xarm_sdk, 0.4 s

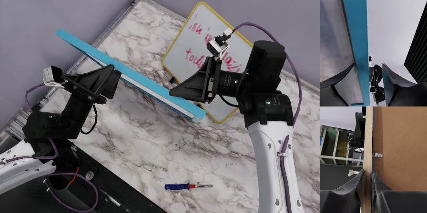R 316 86 325, -35 93 -9, 25 0 -97, 14. L 270 249 322, 94 11 32, -32 1 95, 44. Camera 129 15 771, 28 17 -95, 55 -83 1
right.set_servo_cartesian([316.0, 85.9, 325.3, -95.6, -13.5, 22.0])
right.set_gripper_position(138)
left.set_servo_cartesian([270.4, 248.8, 322.1, 71.4, 2.6, 95.6])
left.set_gripper_position(422)

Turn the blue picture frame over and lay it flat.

right.set_servo_cartesian([315.0, 86.8, 323.4, -96.0, -14.0, 21.5])
right.set_gripper_position(0)
left.set_servo_cartesian([245.2, 246.6, 302.6, 77.4, 0.8, 96.4])
left.set_gripper_position(424)
